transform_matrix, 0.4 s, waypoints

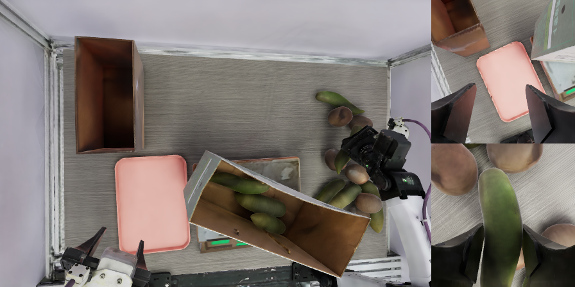R 440 -373 89, 44 -38 -81, -59 -80 5, 46. L 283 290 381, 71 -29 -64, -38 -93 0, 65. Camera 455 204 852, -1 -17 -99, 0 -99 17
right matrix: 0.671 -0.595 0.443 0.440 -0.462 -0.802 -0.378 -0.373 0.580 0.049 -0.813 0.089; gripper: 0.046
left matrix: 0.589 -0.377 0.715 0.283 -0.238 -0.926 -0.293 0.290 0.772 0.003 -0.635 0.381; gripper: 0.065

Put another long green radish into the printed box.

right matrix: 0.620 -0.604 0.500 0.448 -0.462 -0.797 -0.390 -0.373 0.634 0.011 -0.773 0.116; gripper: 0.001
left matrix: 0.590 -0.378 0.713 0.284 -0.237 -0.926 -0.294 0.290 0.771 0.004 -0.636 0.381
